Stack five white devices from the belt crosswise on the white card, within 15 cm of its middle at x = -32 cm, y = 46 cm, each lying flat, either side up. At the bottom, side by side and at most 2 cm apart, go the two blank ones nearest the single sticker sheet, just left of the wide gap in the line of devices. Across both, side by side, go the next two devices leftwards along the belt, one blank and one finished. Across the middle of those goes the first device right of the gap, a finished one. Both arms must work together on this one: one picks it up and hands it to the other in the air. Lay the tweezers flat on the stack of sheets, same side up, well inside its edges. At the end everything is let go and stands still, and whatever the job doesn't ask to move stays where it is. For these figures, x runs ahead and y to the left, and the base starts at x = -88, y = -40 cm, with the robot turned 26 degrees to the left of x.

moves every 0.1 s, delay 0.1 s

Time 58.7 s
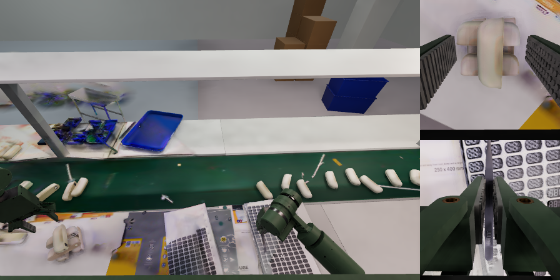C543 R558703326500599514600500498007e596640255 L345677321495600508582500557062e352628251 E500543

R536514502
R518519501
R507511500
R502503499
hold
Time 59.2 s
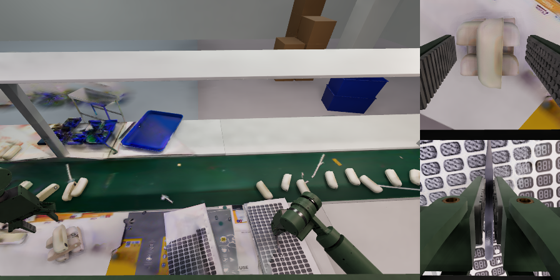C543 R572709327501599514600500496007e606641252 L345677321495600508582500557062e352628251 E500543

hold
R500505500
R501510500
R501510499
R500509499
R500506500500500500520
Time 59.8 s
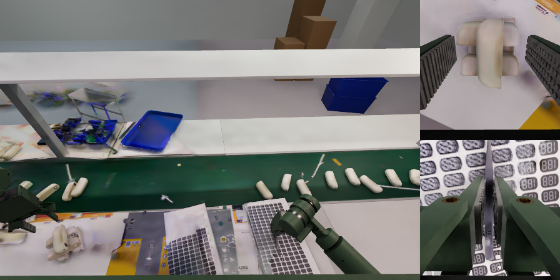C543 R572712327500599514600500496007e606641251 L345677321495600508582500557062e352628251 E500543

R501502500500500500520
R501501500500500500518
R500501500500500500505
hold
hold
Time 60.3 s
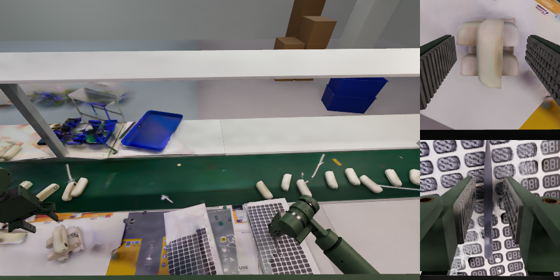C543 R572713327500599514600500496025e606641250 L345677321495600508582500557062e352628251 E500543

R500488500
R500475499
R499462501506500500524
R499453502511500499524
R499463501509499499528
R499475501506499500515
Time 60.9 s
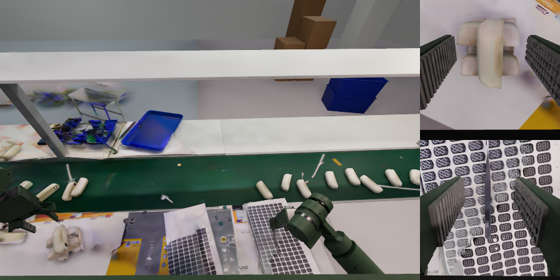C543 R572695327501597523600499497048e607641250 L345677321495600508582500557062e352628251 E500543

R500488500503500500509
hold
hold
hold
hold
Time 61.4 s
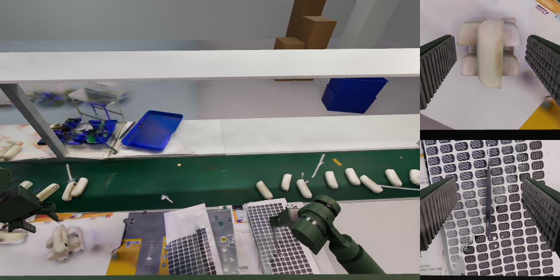C543 R572691327501596527600499497058e607641249 L345677321495600508582500557062e352628251 E500543

hold
hold
hold
hold
hold
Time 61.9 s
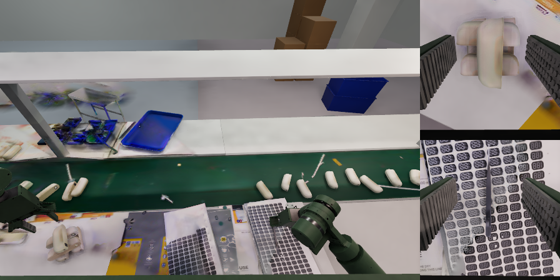C543 R572691327501596527600499497058e607641249 L345677321495600508582500557062e352628251 E500543

hold
hold
hold
hold
hold
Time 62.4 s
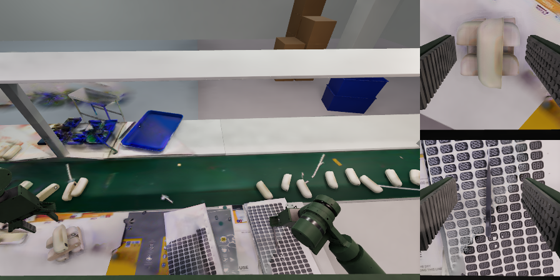C543 R572691327501596527600499497058e607641249 L345677321495600508582500557062e352628251 E500543

done
